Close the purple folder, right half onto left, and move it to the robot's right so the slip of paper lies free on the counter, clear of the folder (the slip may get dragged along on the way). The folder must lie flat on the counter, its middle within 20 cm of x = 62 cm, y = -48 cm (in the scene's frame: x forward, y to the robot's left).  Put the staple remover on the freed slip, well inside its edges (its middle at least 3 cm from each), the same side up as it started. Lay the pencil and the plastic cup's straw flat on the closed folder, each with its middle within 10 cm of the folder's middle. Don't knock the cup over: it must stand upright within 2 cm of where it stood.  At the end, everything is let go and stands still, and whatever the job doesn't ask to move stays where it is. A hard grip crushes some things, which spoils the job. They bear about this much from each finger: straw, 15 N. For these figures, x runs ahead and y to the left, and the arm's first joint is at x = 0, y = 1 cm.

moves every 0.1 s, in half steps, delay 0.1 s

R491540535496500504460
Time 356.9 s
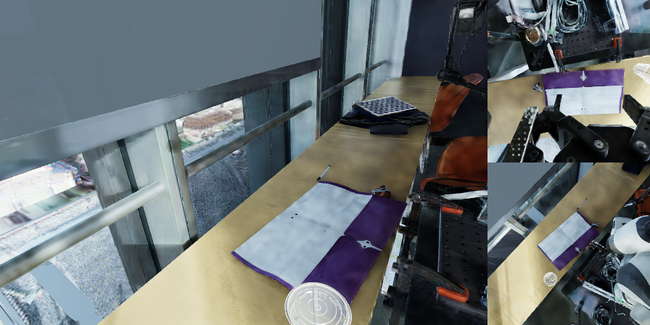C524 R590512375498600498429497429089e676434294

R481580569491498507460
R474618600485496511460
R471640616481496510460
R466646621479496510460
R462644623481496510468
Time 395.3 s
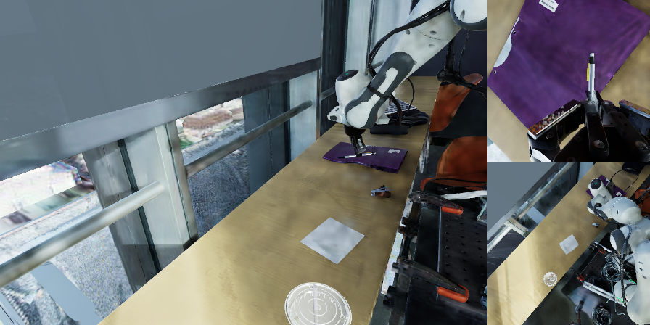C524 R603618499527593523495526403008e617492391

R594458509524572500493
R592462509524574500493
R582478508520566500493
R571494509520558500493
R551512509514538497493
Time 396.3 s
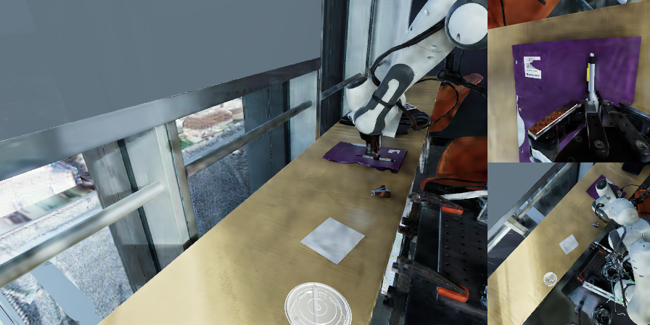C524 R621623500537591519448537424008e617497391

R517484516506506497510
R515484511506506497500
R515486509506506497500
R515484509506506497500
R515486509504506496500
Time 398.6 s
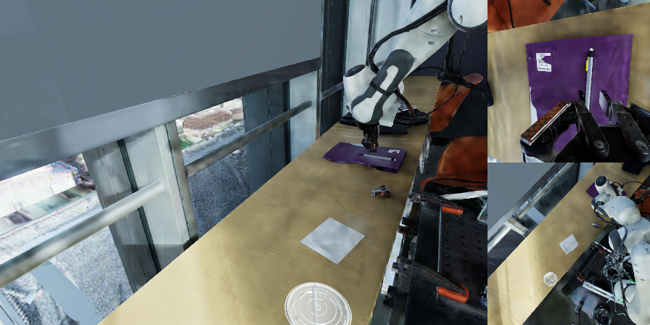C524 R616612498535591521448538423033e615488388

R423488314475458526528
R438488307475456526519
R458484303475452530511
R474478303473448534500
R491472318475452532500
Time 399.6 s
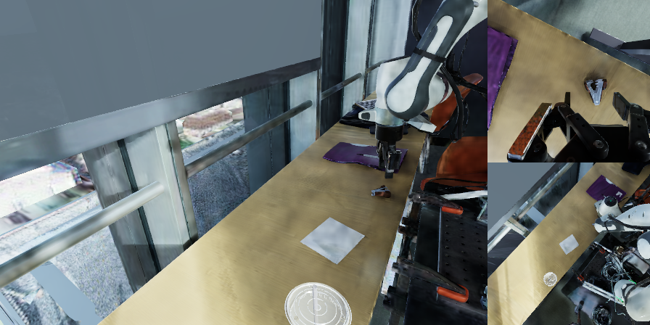C524 R602612445504600500484500401066e630457379

R494480479503492508500
R493482489503494506500
R493484491503496506500
R493484493503496506500
R495486493503498506500
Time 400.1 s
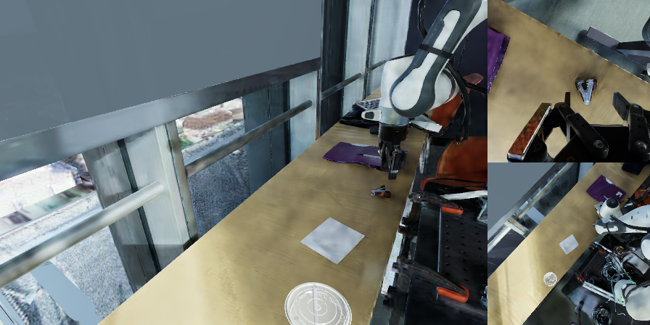C524 R601611441501600499487499401066e632455378

R499490494
R500494496
hold
hold
R498502502
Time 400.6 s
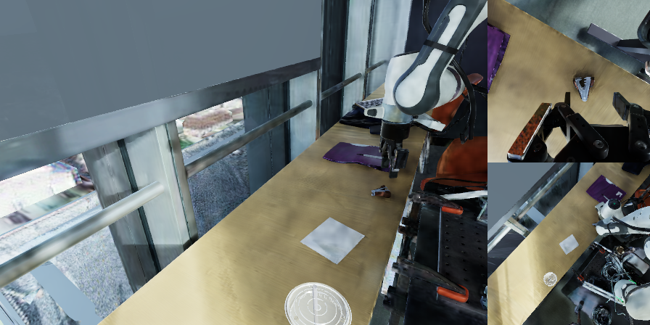C524 R601609440499600500488500401066e634454377

R498504502
R500504504
R500504504
R500504504
R500504504
R500504504
R500504504
R500504504
R500504504
R500504504
R500504504
R500504504
R500504502
R500532504500494498500
R499558506500488498500
R499580508500486498500
R501590510500484498500
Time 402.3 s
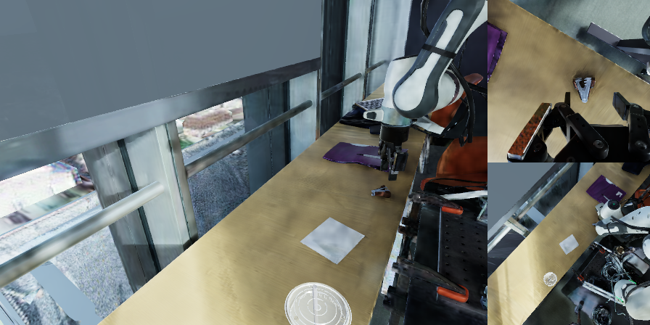C524 R601613440498600500490499401066e633456378

R501584510502488498500
R499572512502490498500
R499552510502494496500
R499538510502494496500
R497520510504494496460
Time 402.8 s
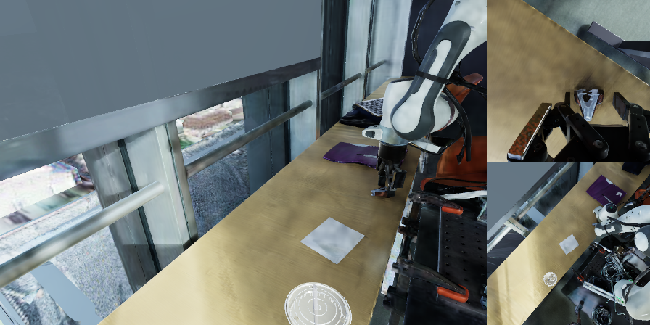C524 R601626441498600499494498400066e632466385

R499508508504494496460
R499502506502496496460
R502498504502496496460
R502498502502496496460
R502500500502496496464
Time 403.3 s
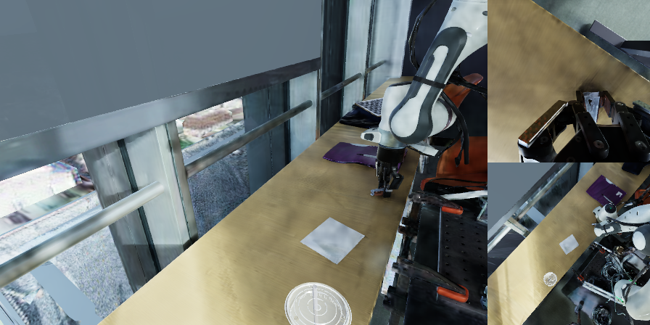C524 R601628442497600499494499400031e631468386

R502500500502496496474
R502500498500498496476
R502500498500500498476
R502500498500502498476
hold
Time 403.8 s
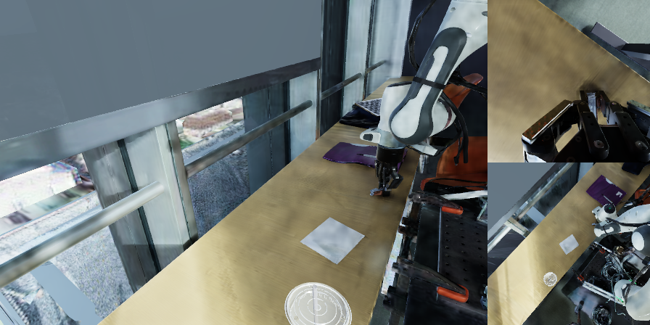C524 R601628442499600500497500400024e630468386

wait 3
R496474498
R488450495
R482424494
R479404490
R486418483
R494440475
R503464472
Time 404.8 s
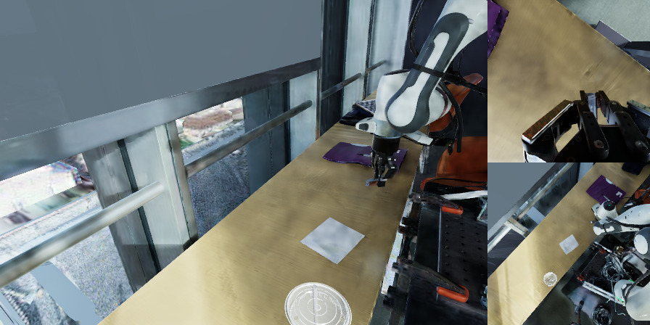C524 R597619445499600502497502400024e630463383

R505478470494504499490
R503484472494504499490
R502484480
R501484488
R500488496
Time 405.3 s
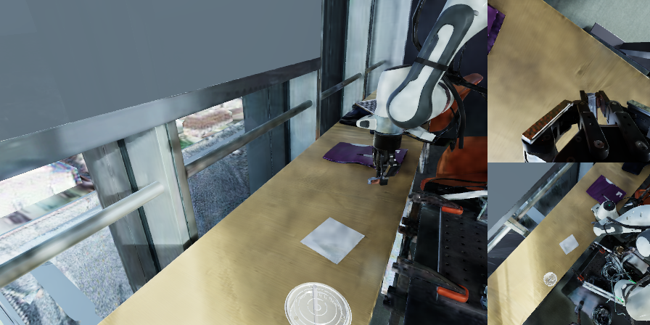C524 R597617441500600500497500400024e630460381

R502494500
hold
R500504502
R498506502
R498504502
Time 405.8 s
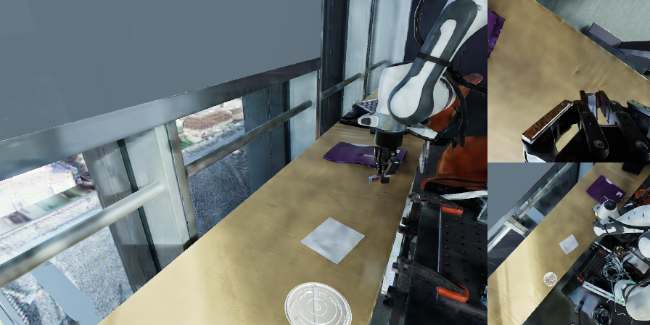C524 R598615441499600500495500400024e631458380

R498504502
R498504502
R498504502
R498504502
R500504502
R500504502
R500504502
R500504502
R500504504
R500504504
R500502504
R497502506
R497502506
R497500506
R499502506
R500500504
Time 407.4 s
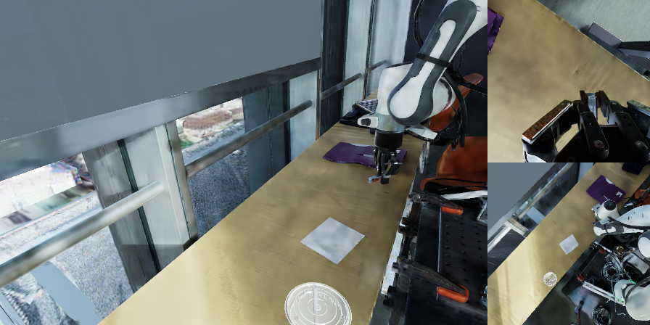C524 R598616441499600499496499400024e631459380

hold
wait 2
R463500466502482500490
R426502433502466500490
R391502401502452500490
R377500382500446498490
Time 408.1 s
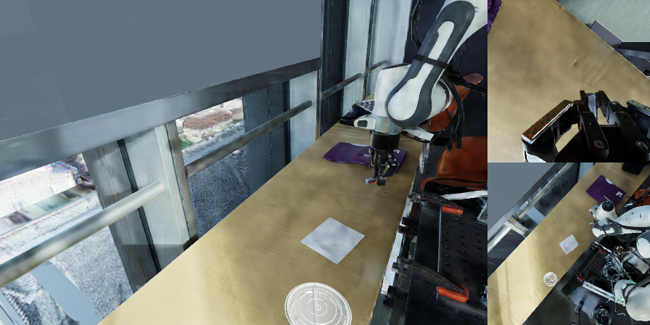C524 R592616438499600500505500400024e629459380

R377496376500444498490
R385492379502444498490
R391488383504444498490
R394488386504444498490
R396490386502442500490
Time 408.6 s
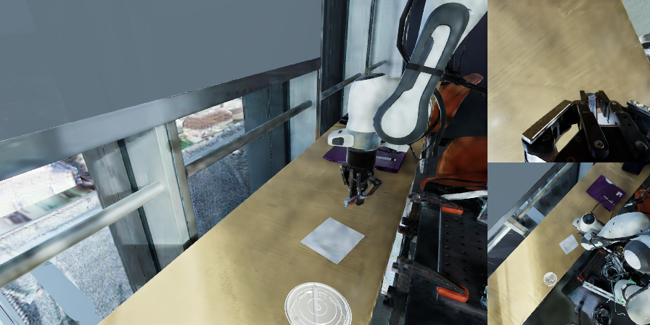C524 R566618416499600499539499408024e617459374

R394492388502442500490
R418512408502452498490
R438536430502462498490
R468550461502476498490
R483560484502486498490
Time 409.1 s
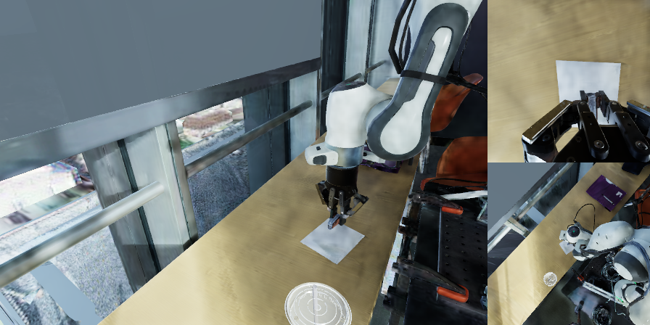C524 R548619396499600498564499423024e607460369

R496552504504492498490
R497542508504496500490
R497526508504496500533
R495512506504496500533
R495504506504496500533
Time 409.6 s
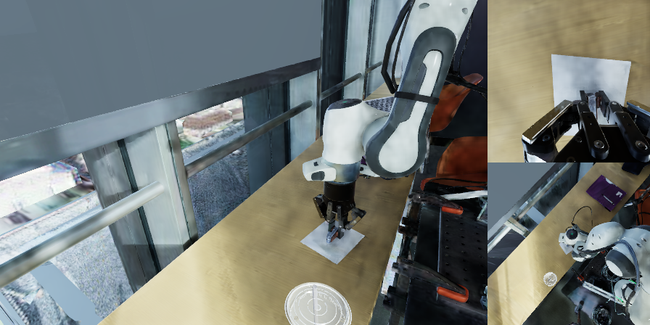C524 R547627395499600498567499426028e603466370

R498500504504496500525
R498498504504496500516
R500500502504498498507
hold
hold
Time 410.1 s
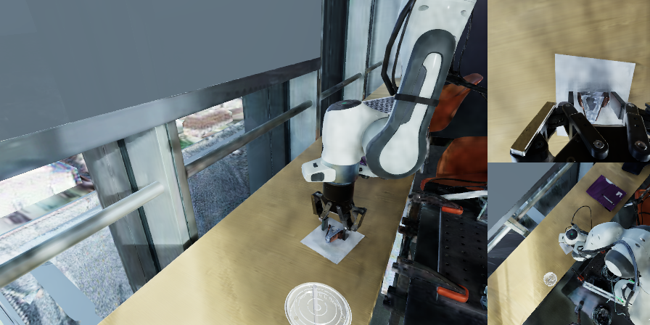C524 R547628396499600499569500427057e602467370

hold
hold
hold
hold
hold
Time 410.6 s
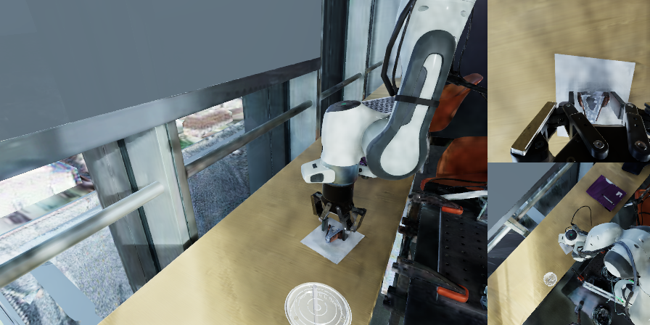C524 R546628396500600500568500427056e602467370

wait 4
R498454496
R499410492
R486374460489492507532
R483352426477486510532
R479354387466476515530
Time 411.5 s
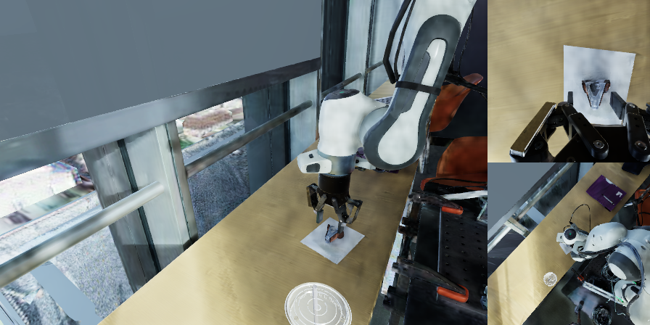C524 R542619394496600499569502427063e606462369

R479368365460470518521
R474382349456466520512
R471392345456464522500
R463398344454462524500
R458402345453462526500
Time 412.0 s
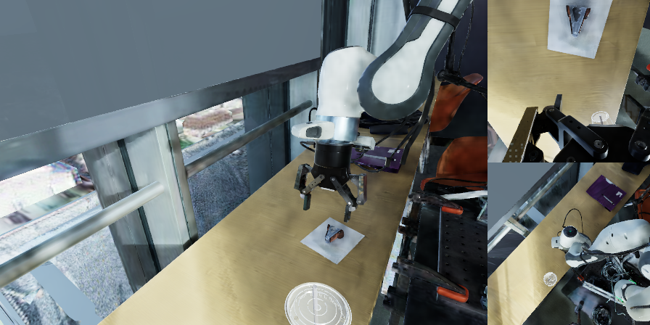C524 R532595370486595474580495440089e621452370

R453414343455464528500
R447426342455466528500
R450446353460472524500
R453460365466478521500
R462474394472484515500
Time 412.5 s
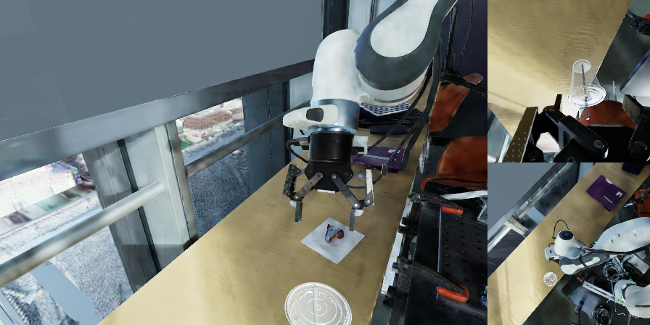C524 R523582342482585450591495459089e627454375

R470480419479488512500
R477486450485492511500
R481486472489496509500
R483486488493498507500
R484486495493498507500
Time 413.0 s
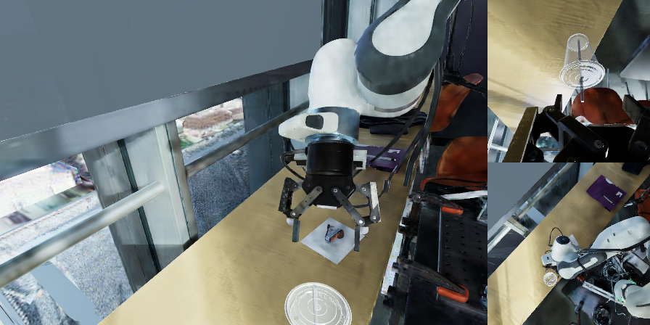C524 R520581330482579442593495464089e626459378

R484484497495498508500
R484484497495498508500
R488486497495498506500
R492492497
R498496498
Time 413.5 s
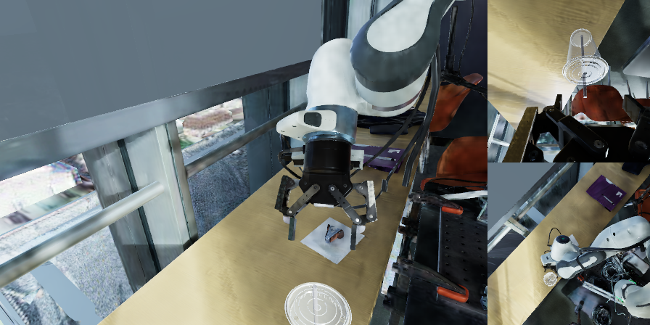C524 R518579330480577440593497465089e626459379

hold
hold
hold
hold
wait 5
R496522482500500498460
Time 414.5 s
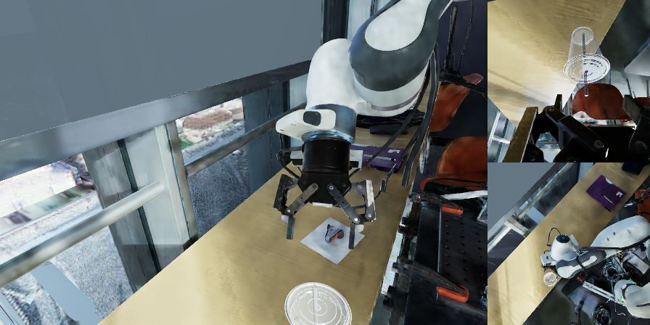C524 R518579330479577439594497465089e626460379

R489542467500500500460
R489544467500500500460
R483552466500500500460
R481552470502502500462
R478552476504502500470
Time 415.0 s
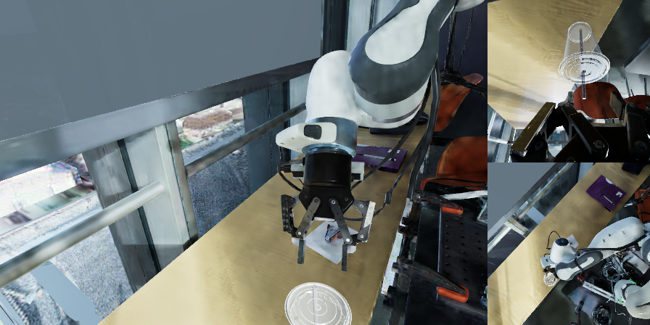C524 R518583324480575437594496466054e623463380

R479542484504502500480
R481538488504502500489
R483534492
R482532494506502503500
R484532495506502501500
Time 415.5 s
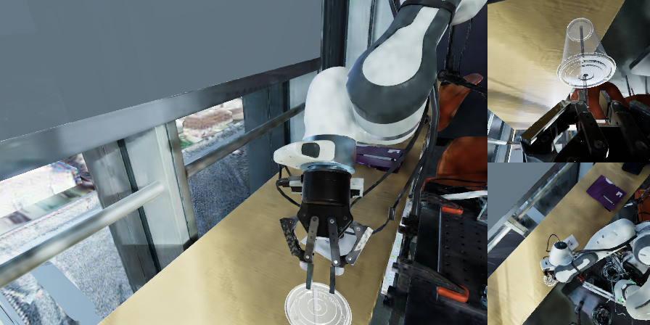C524 R516588320480575436594495465029e618466381

R484530495506500501500
R486530495508500501500
R484530495508500501500
R486528497508502501500
R488524499506502501477
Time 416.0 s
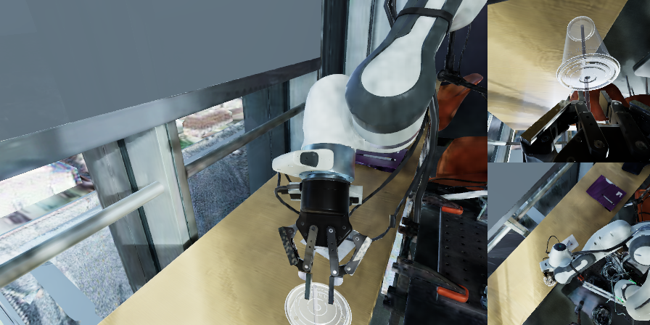C524 R515591318481575436594495466029e616468380

R490520503506502501477
R489518505506502501480
R489518507508502501489
R491516507508502501500
R494516503506502501500
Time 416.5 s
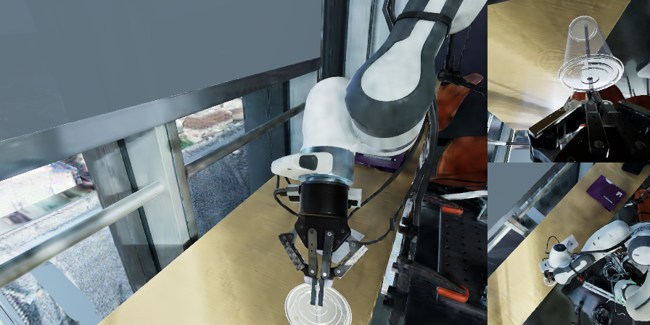C524 R514592318480575437594496465006e615469380

R500514502
R502512502
R504510502
R504506502
R504504502
